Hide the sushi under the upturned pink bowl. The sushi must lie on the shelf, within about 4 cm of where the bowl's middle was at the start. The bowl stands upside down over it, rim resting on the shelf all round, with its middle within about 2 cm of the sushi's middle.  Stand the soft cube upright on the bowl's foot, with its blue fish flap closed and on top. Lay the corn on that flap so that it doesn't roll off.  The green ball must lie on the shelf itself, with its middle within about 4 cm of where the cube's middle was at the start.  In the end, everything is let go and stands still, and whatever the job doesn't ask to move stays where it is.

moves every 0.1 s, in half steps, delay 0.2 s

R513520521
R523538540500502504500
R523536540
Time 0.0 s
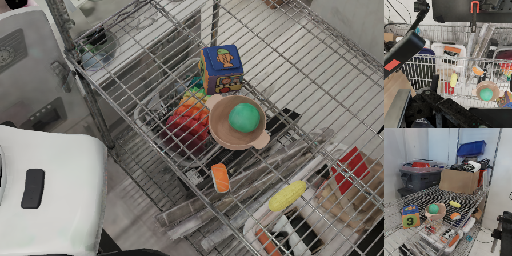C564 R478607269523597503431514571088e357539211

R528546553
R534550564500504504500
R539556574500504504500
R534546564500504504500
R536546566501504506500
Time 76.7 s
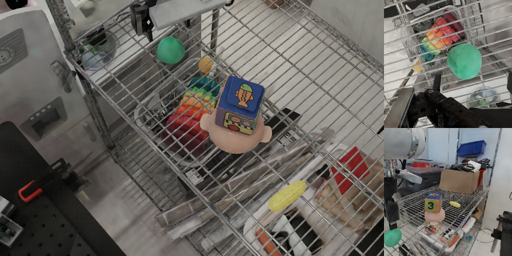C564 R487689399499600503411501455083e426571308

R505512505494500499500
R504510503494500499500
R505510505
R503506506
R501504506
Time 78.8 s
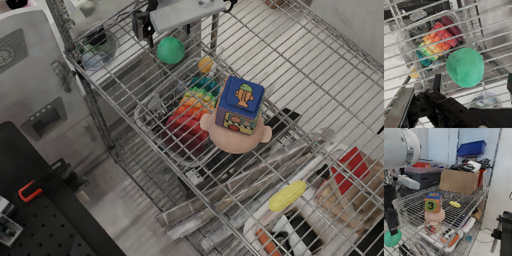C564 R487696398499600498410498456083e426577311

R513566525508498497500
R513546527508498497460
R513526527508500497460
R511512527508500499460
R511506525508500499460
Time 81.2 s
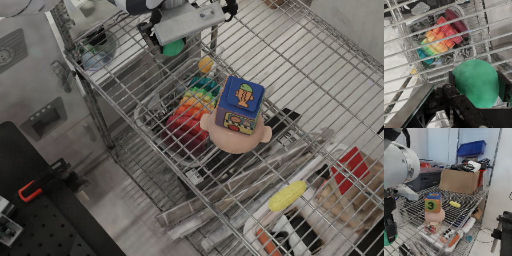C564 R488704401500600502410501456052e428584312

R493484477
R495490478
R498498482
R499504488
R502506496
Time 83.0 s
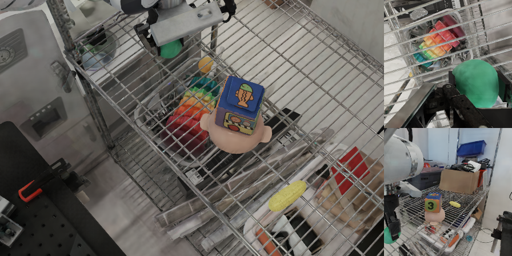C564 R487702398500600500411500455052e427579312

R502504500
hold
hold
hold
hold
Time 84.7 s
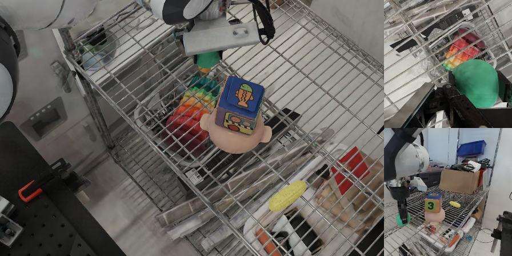C564 R510701391503600499402503482052e435586310

R515514504503518506490
R503520506501514506490
R499526506501512506490
R498526504501512506490
R500524502503510506490
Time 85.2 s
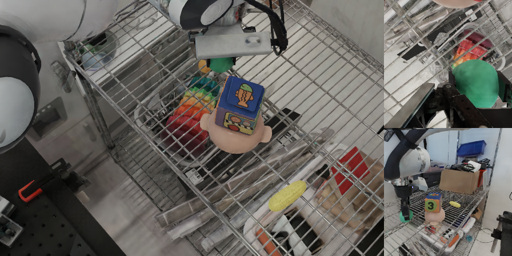C564 R516703389503600499400503492052e439591309

R502520502503510506490
R502518502503510506490
R502514504503510506490
R500510504503510506526
R498506502503510506526
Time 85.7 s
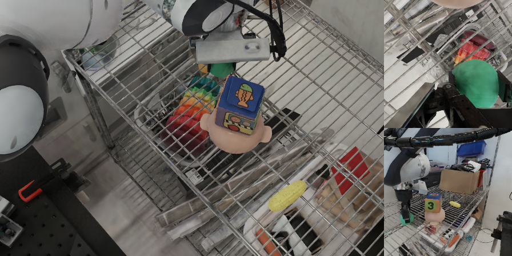C564 R517708389503600499400503493052e439595309

R496504502503508506526
R494502501503508506519
R494500503503508506509
R494500503503508506500
R496500500503506506500
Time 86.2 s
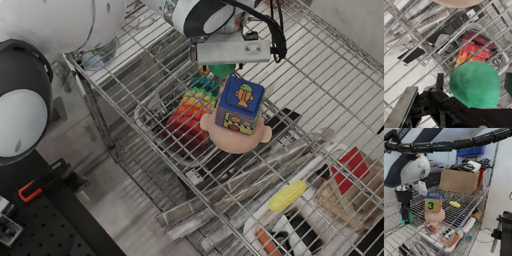C564 R518709389503600499400503495078e440596309

hold
hold
hold
hold
hold
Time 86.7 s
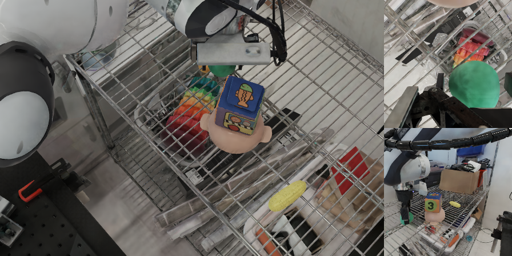C564 R517709389500600500400500498077e440596308

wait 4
R489484491
R479470478
R481424476
R483380476500502500500
R492346465500506500500
R496332448498510500500
R506344415496522500500
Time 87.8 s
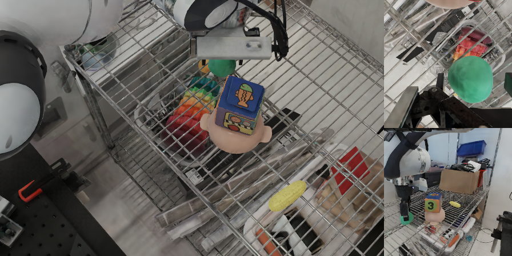C564 R517701389500600501400500499077e439590308

R513362388494530501500
R515402375494534503494
R513434374494536503494
R510458380496536502495
R497476410498528502500e487432461
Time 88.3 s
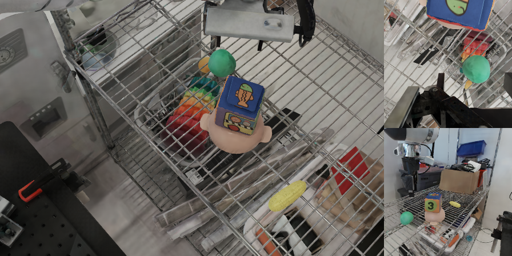C564 R524675378501600501401501513074e437571302

R500486413500528502500e492440463
R508488412502530502500
R519490403502532500500
R515490422502524498500
R517490419502526498495
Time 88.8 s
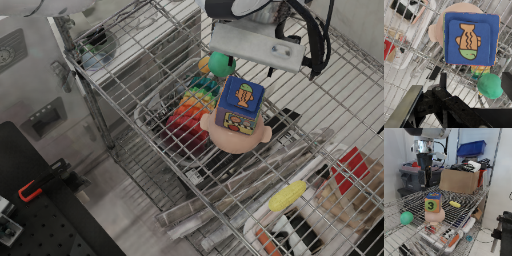C564 R528671363499600499405499532071e437564298

R519492419503528496495
R524494411503534496500
R516494428504526498500
R515494424504526498492
R519492421504530498492
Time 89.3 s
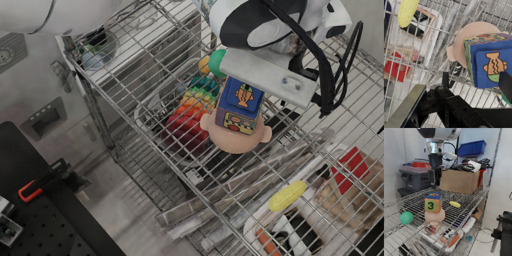C564 R535671349499600498412500548066e439560294

R524494411503534496493
R516494428503526496500
R515500426504526498500
R517506423504528498500
R522512415503532496500
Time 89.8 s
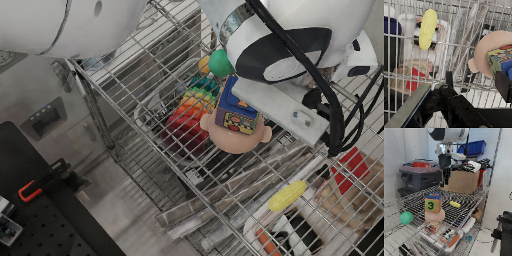C564 R541672335499600498422500563058e441559291

R518510429503526496500
R514526434503524496500e511488476
R515544440503524496500e516498482
R515558442503524496500
R513554454503518496500
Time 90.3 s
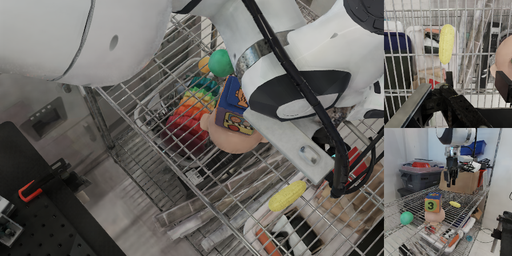C564 R546674323499600498433500575058e443559288

R508556467502512496500
R504554481502508496500
R501550490502506496500
R501546494503504496500
R503538494503504496500
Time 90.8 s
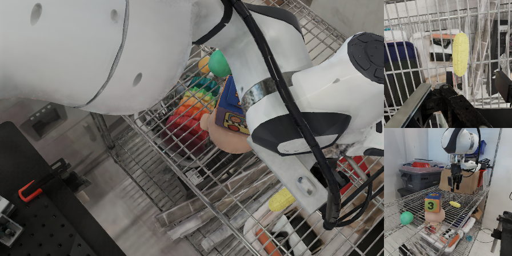C564 R548684316498600498440500580058e447562287

R505530491503504496500
R507526491502502496500
R507522493
R507522495501502494500
R509522495503502494500
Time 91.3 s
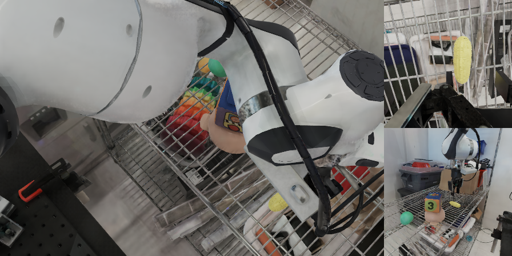C564 R547690315498600499442500581058e448565288

R508518497503502494500
R507514495
R505508495
R506504497
R506504497
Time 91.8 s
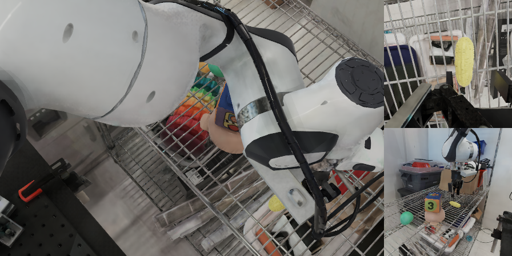C564 R547693315498600499443500582058e449566289

R506504497
R503504496
R499502494
R495502495
R494500497
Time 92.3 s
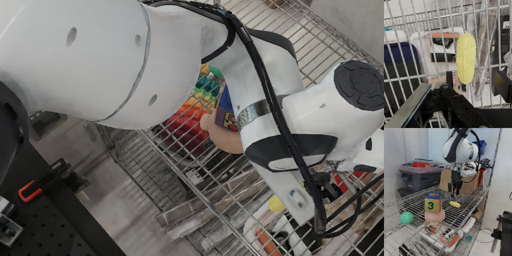C564 R549693315500600500443500582058e450566288

R494498501
R496496500
R496494500
R496494500
R496494500
R500524500
R504554502
R506562501
R510584499
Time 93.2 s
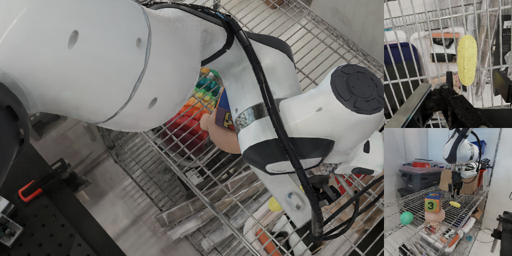C564 R548694315501600500443500582058e450567288

R514598498
R516590502
R521566504498496500460
R523542507500496500460
R525522509500498500460
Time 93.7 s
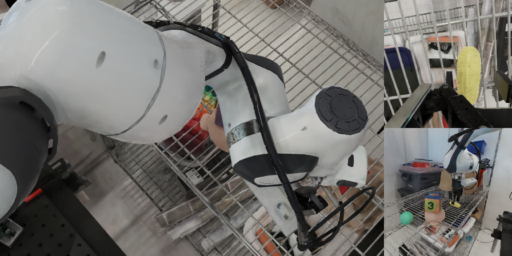C564 R546707314500600500443500582056e452572289

R523512509502498500460
R521512506500498500466
R517514504500498500471
R513514505500498500471
R508512503500498502471
